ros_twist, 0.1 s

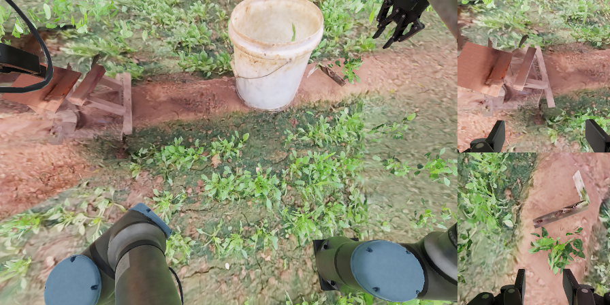R 645 -509 246, -4 8 -100, 92 39 -1, 45. L 372 381 424, 47 -2 -88, -2 -100 1, 88. Camera 63 18 752, 39 -4 -92, -5 -100 2

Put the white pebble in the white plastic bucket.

right_twist: {linear: {x: 0.001, y: 0.000, z: 0.006}, angular: {x: 0.00, y: 0.00, z: 0.00}}
right_gripper: {position: 0.046}
left_twist: {linear: {x: 0.000, y: 0.000, z: 0.000}, angular: {x: 0.00, y: 0.00, z: 0.00}}
left_gripper: {position: 0.088}
